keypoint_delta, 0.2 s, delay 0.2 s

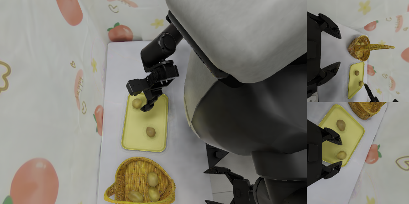R -72 719 245, -46 88 -12, -41 -10 90, 68. L 193 692 -111, -81 58 4, 4 -1 100, 92. Camera 808, 0 95 32, 100 0 0

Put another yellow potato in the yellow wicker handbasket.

R509498513498505505510503519 L500500500
